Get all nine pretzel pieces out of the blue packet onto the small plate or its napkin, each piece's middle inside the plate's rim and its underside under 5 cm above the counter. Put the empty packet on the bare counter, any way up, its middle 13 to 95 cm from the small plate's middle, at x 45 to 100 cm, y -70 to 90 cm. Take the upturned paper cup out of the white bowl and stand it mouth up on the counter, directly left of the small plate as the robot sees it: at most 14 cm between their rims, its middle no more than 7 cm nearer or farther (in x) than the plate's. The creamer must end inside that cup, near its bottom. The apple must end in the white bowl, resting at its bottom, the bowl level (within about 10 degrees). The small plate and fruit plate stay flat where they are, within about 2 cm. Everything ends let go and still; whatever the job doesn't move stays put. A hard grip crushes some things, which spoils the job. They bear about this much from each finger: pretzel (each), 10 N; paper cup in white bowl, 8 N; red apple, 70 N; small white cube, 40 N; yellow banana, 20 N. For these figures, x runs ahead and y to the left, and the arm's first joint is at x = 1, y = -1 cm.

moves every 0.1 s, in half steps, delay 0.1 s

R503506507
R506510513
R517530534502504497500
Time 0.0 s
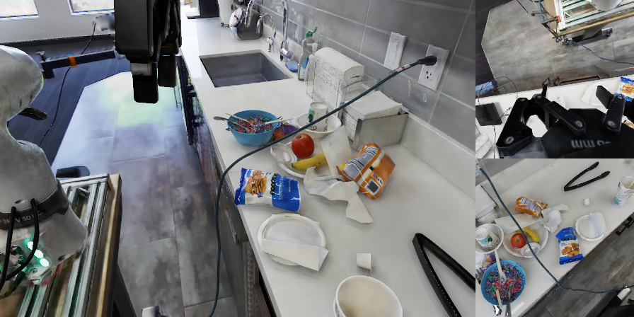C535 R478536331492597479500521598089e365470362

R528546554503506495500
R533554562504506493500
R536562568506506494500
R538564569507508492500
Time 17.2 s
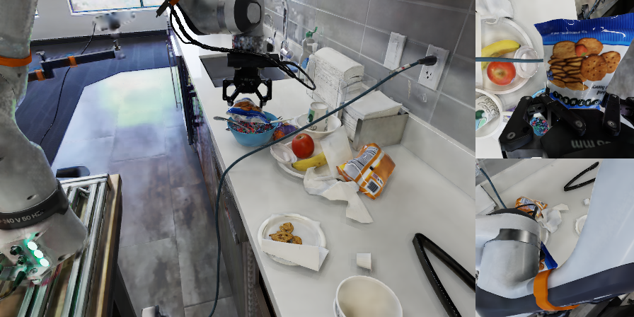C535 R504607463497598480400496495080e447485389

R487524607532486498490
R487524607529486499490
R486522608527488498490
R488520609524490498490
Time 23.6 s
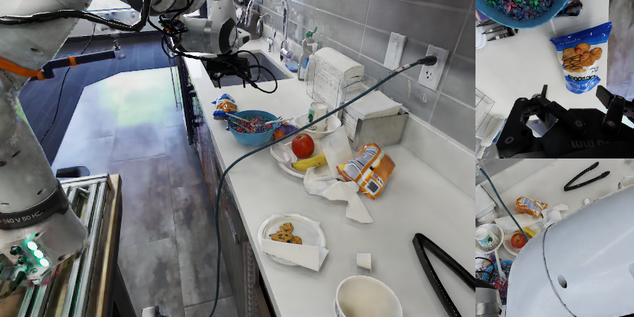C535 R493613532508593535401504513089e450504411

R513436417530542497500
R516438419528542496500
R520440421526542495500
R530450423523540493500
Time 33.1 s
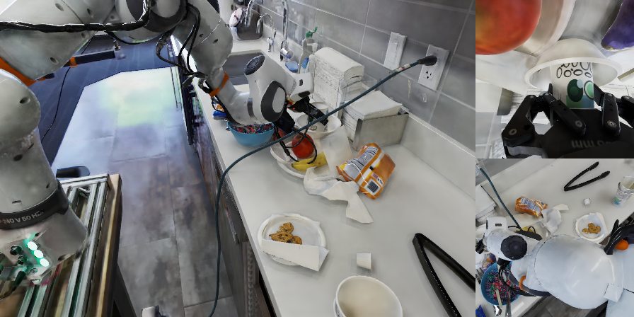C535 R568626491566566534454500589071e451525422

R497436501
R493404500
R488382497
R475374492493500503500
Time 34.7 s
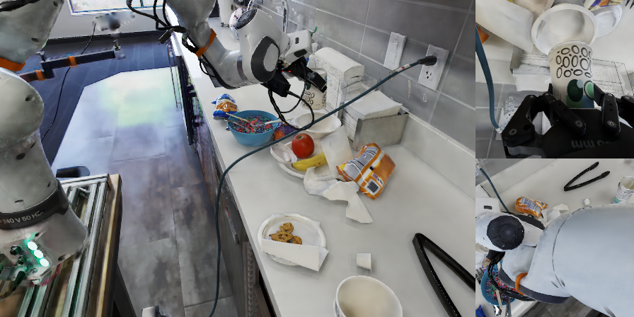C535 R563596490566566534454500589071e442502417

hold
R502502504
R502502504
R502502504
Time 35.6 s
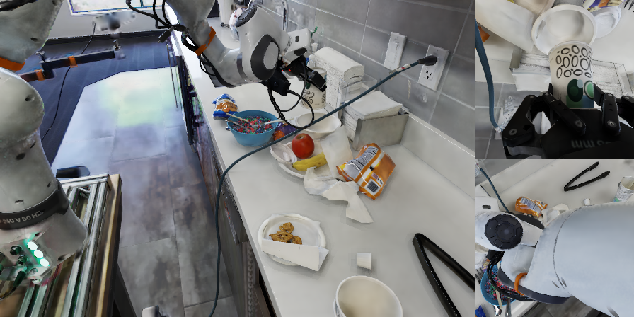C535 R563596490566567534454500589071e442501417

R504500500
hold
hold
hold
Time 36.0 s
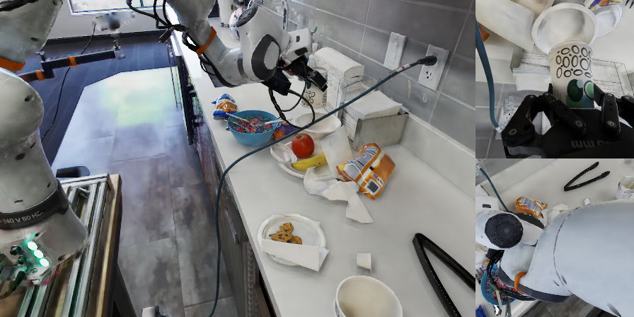C535 R563596490566567534454500589071e442501416

hold
R494502494496498502500
R489500487492496505500
R475496468482492510500
R459488452475486515500
R441478434467482520500
R426472421462480524500
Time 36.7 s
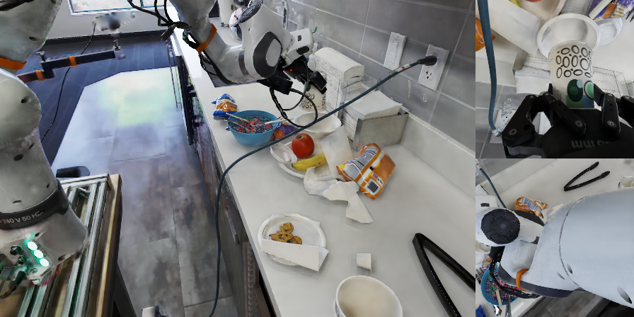C535 R562598488562572531450506586071e443498413

R414472411461478526500
R406474408458476526500
R402478406458476526500
R402482406458476526500
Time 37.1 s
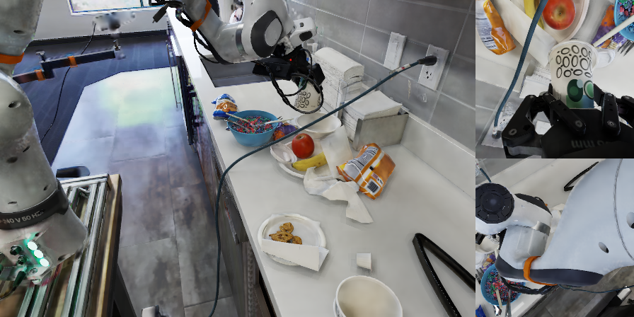C535 R554594477550584521439517578071e442488403

R404484407460476527500
R406484408460476527500
R411486407460478527500
R415488409459478525500
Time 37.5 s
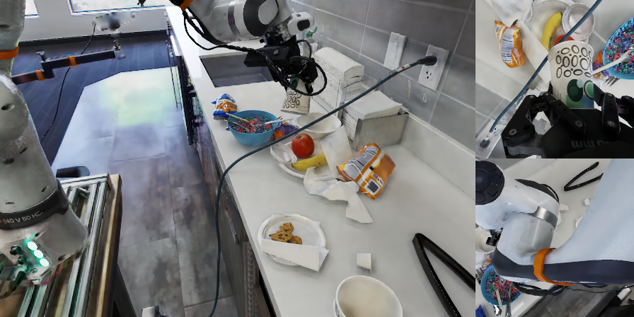C535 R543592465536593507428524565071e437481396

R425500408459478525500
R432512408461478523500
R442528407462478524500
R451538407462478524500
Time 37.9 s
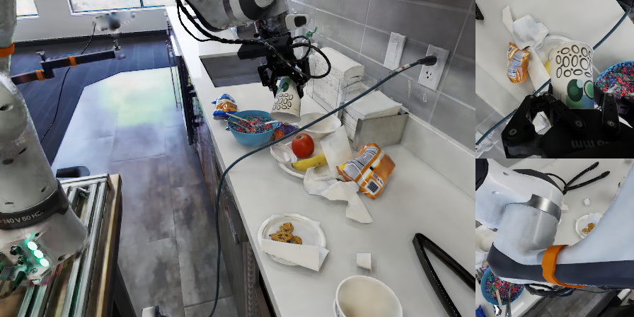C535 R534592453525596490418527550071e434478393

R457544409463480522500
R461548409463480522500
R464552413463480522500
R465556414463480522500
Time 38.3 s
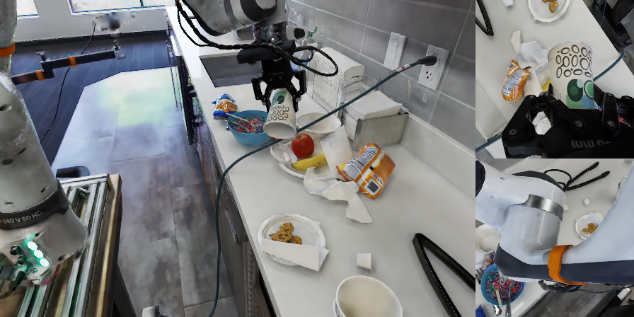C535 R528597439516595473410525535071e435478393

R467556415463480522500
R469554416463480522500
R469554416461480523500
R470552414461478523500
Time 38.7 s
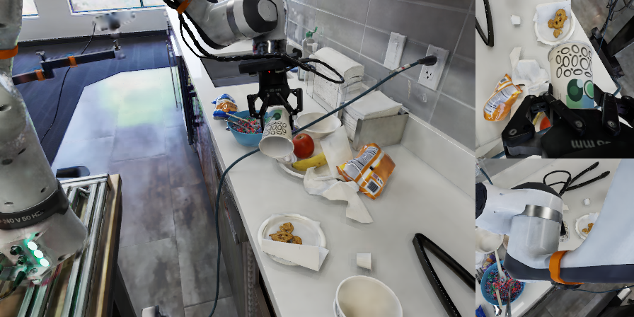C535 R524604427509589456404519520071e437481395

R471556420462480521500
R473558425464480521500
R476570443465482519500
R476578458466482517500
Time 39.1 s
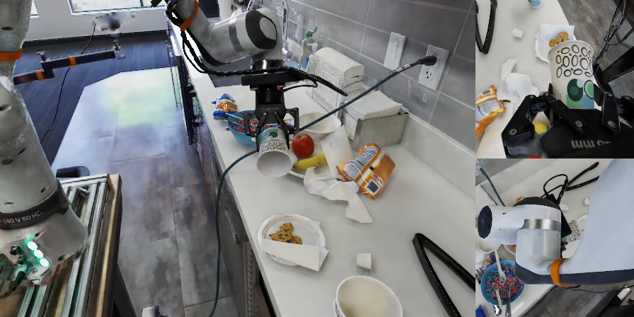C535 R520611415504580440401510506071e441485398

R479584476470484515500
R486582492477488512500
R493574500481492508500
R498560503485494505500
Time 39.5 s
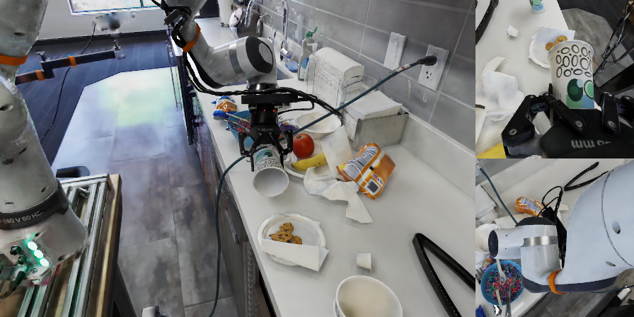C535 R516623410503571430400502497071e445492404

R501548503489494503500
R502532504492496502500
R502526504494498499500
R501520503
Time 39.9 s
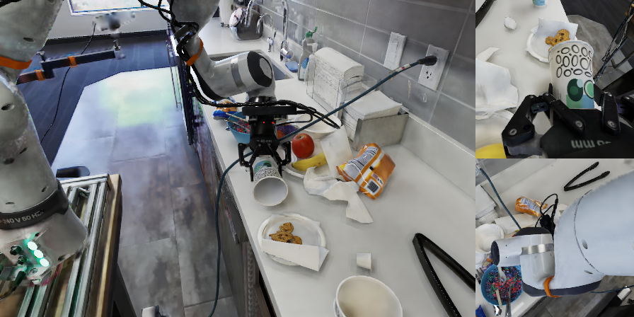C535 R516630410503568427400499494071e448498408

R501520503
R498522503
R498524503
R498526503
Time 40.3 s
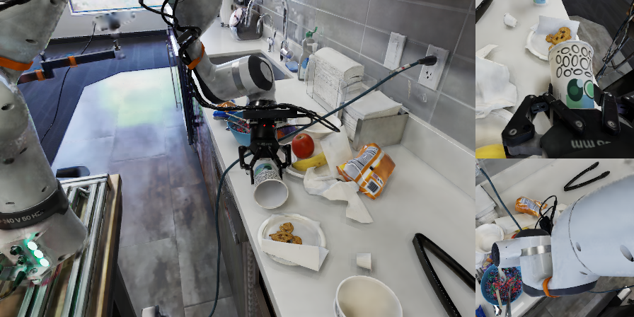C535 R516632410503567426400498494071e449500409

R498522503
R500516504
R500512504
R500508504
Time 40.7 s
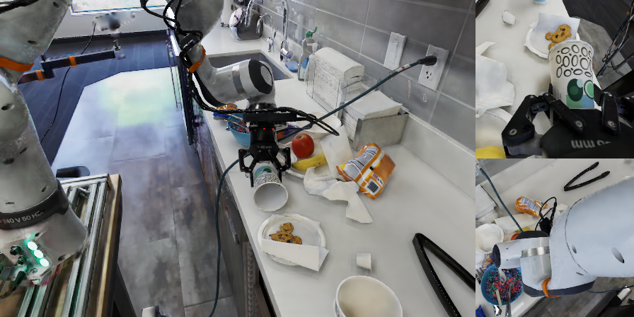C535 R516634409503567426400497494071e450501409

R500508504
R500508504
R500508504
R501508503
R503506499
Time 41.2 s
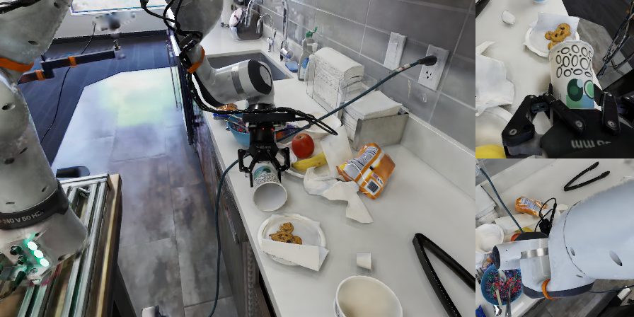C535 R516635410503566425400499494071e450502410

R505504499
R505502499
hold
hold
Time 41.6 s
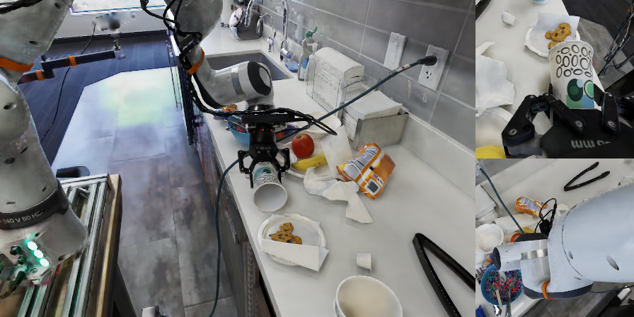C535 R516635410504566425400500494071e449502410

hold
hold
hold
R497498501499500502518
R497498501499500502518
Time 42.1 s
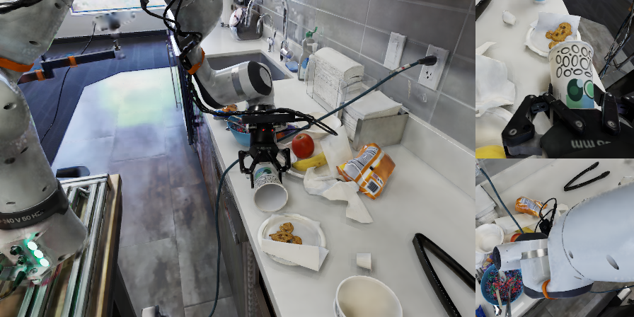C535 R516635410504566425400500494073e449502410

R497498501499500502515
R497498501499500502505
R497492505
R497484510
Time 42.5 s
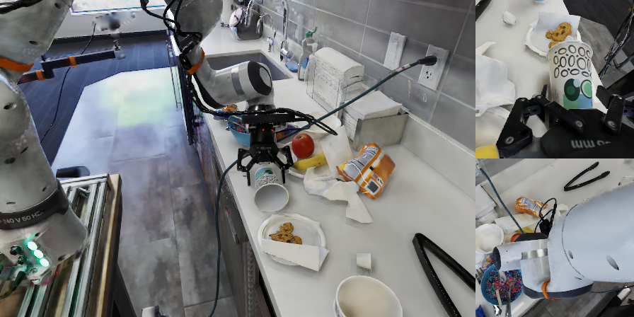C535 R516635410504566425400500494089e449502410

R497458521
R493432531
R492396533
R489368531
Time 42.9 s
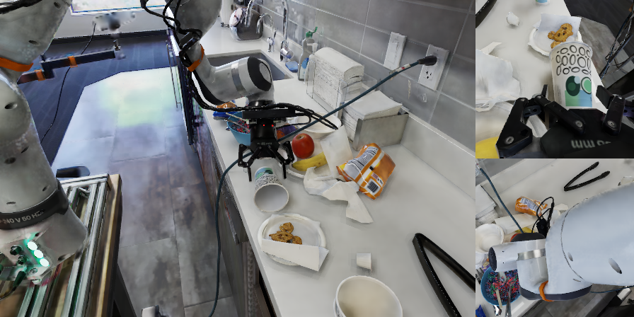C535 R517632413506566425400501493089e448501410

R495368509506504506500
R501380487511508504500
R514416453519512504500
R522448425526514504500
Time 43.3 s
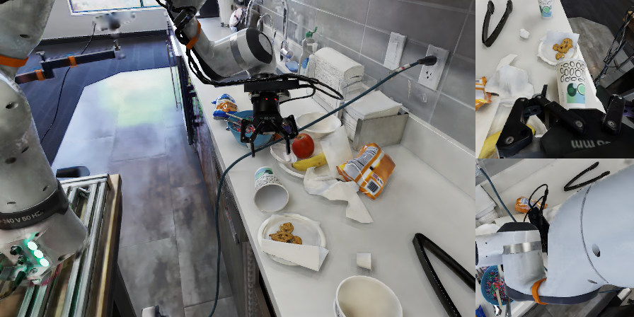C535 R520615417507568427400503494089e444494407

R527472409528516503500
R531486406533516503500
R531490409534516502500
R531488418535514500500
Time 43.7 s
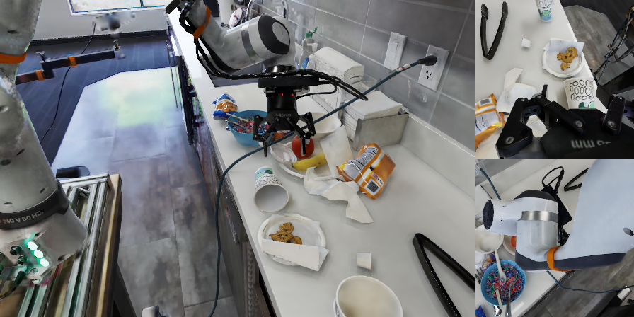C535 R528610405502576435400504502089e445487398

R533486422536514498500
R531484425536512498500
R533484426536512498500
R534484425536512498500
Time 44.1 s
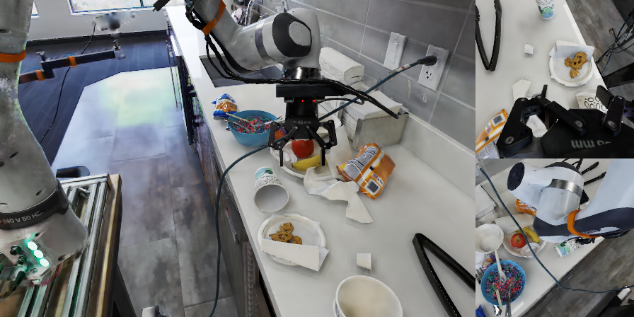C535 R536608392499585447401505510089e446484389

R535486426536512498500
R535486426536512498500
R537486427535514496500
R540486426535514496500
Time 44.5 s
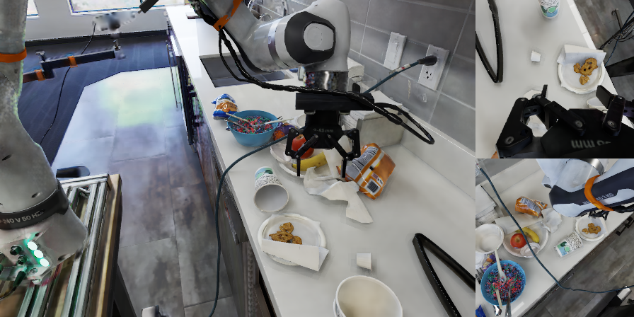C535 R543607380497592461402504517089e447482381

R543484428535512496500
R547484430535512496500
R551482430534512495500
R555484432534512495500
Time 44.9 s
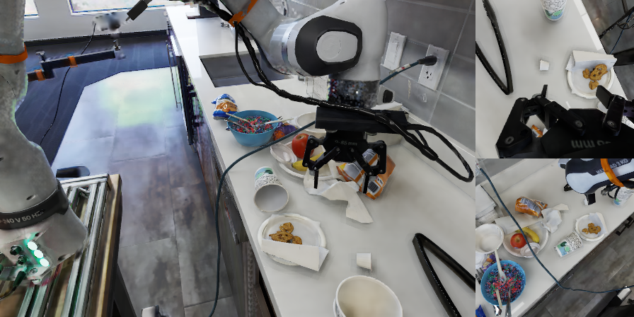C535 R550605368497597475403503525089e449482373

R558488435534512495500
R561492437534510495500
R558510446531510495500
R553526455525508497500
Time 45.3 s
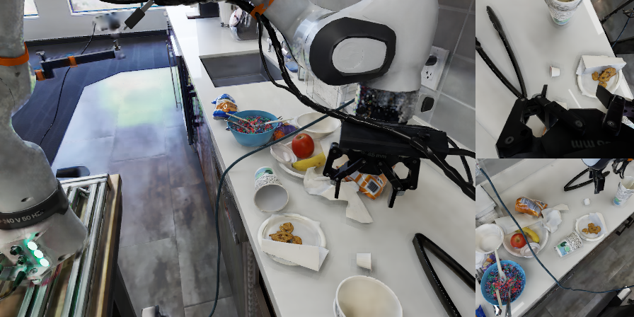C535 R557602356498599490405502532089e451483367

R538546476520504498500
R527556493513502498500
R520558505510500499500
R515550509508498498500
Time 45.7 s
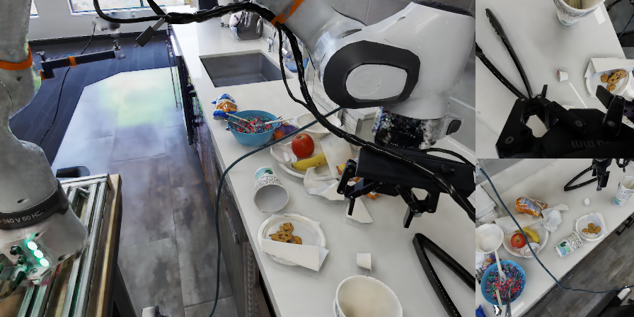C535 R560607351499600497407500536089e455487363

R514538508507498497500
R511530504507500497500
R511524502507500497500
R511522502507500497500
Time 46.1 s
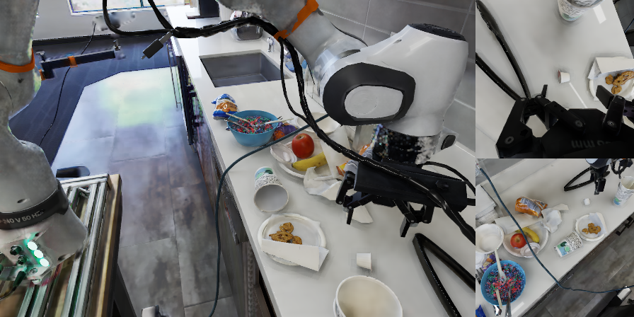C535 R561613351499600498406499535089e458489363

R510522503507500497500
R510522503505500499500
R510518503505500499500
R510514503507500497500
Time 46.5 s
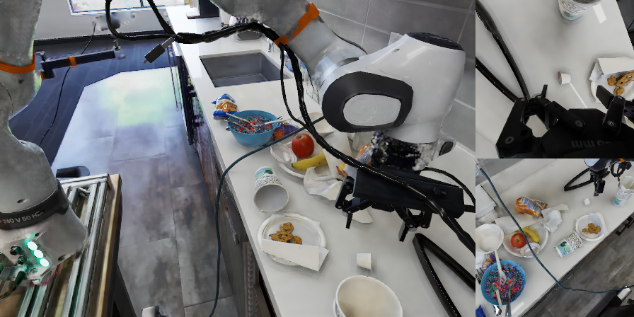C535 R561616351498600498406499535089e459490363

R510508503507500497500
R510506503507500497500
R508504502507500497500
R508504502507500497500
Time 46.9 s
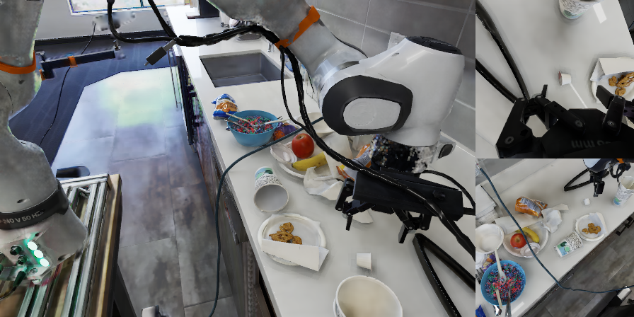C535 R561616351499600498406500535089e460491362

R506504501
R504502500
hold
hold
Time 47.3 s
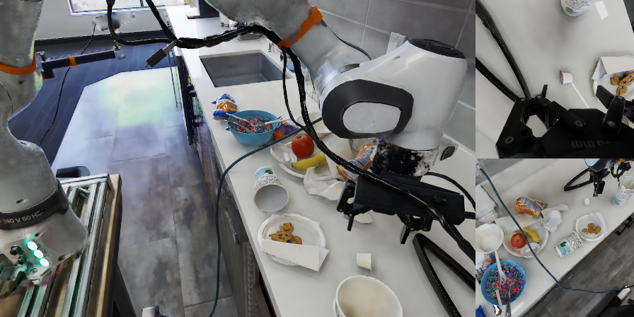C535 R562617351500600500407500536089e460491361

hold
hold
hold
hold
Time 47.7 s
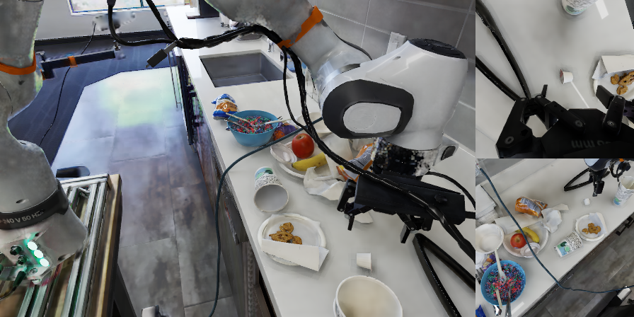C535 R562617352500600501406500535089e460492361

hold
R499530502499502502467
R500556504499502502467
R500574507499504502470
R500564507500504500481
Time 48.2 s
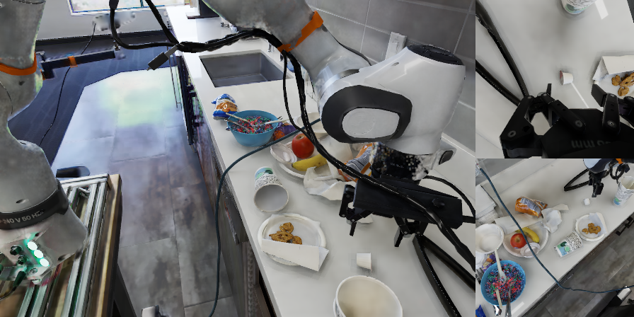C535 R562620352500600501406499535071e461493361

R503558507500504500491
R505544503
R505536503
R504532500
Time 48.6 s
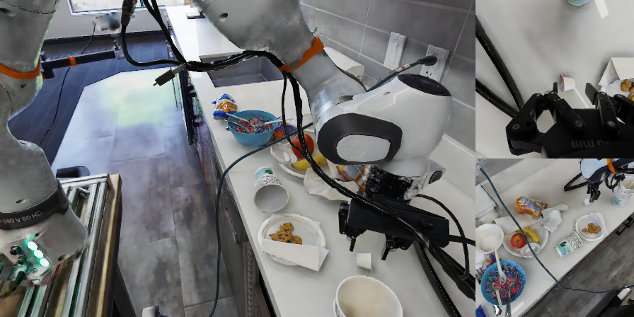C535 R562630352499600501406499535057e464497361

R503528502
R503524502
R503522502
R503520502
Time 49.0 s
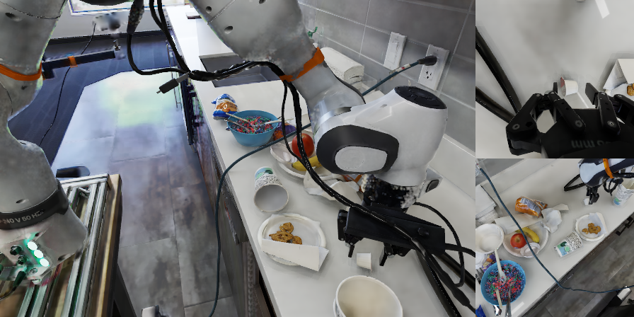C535 R562634353499600501406499535057e466500361

R502520501
R502516501
R502510501
R502504501
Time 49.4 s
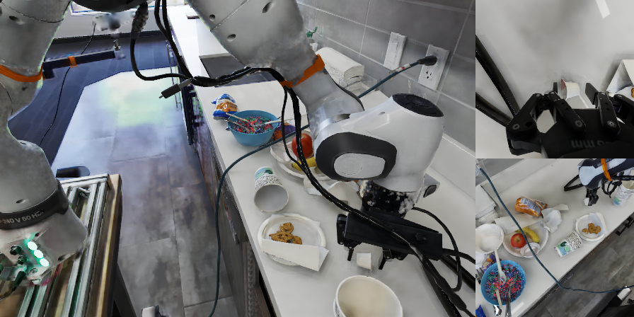C535 R562637353499600501406499535057e467501361

hold
hold
hold
hold
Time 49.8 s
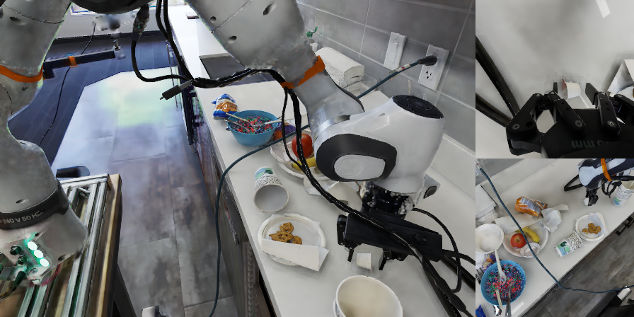C535 R562637353499600501407499536057e467502361

hold
hold
hold
hold
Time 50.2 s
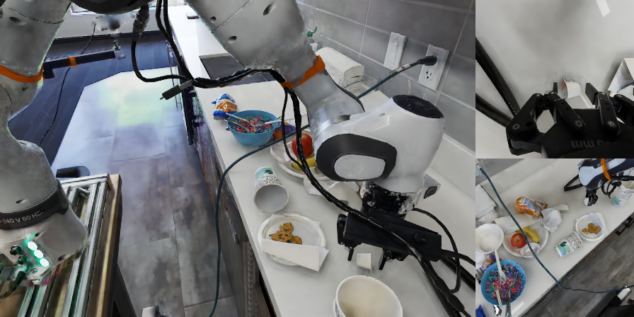C535 R562637353500600501407499537057e467502361

R500500500498500499460
R500500500498500499460
R498500499498500499460
R498500499499500502460
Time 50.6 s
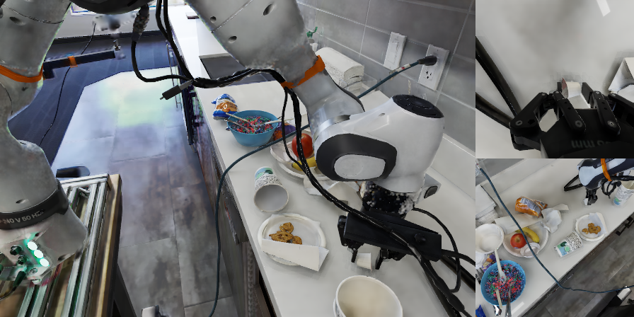C535 R563637353500600501407500537039e467502361

R497500498499500502467
R497500498499500502470
R497486498499498502470
R496474500499498502470
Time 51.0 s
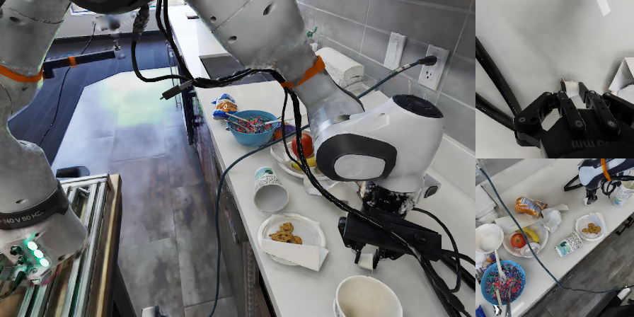C535 R563637353500600501407500537031e467501361

R487448506503498499490
R478424513507496500490
R454416526514492499490
R430418539523488500490
R406430548531484500490
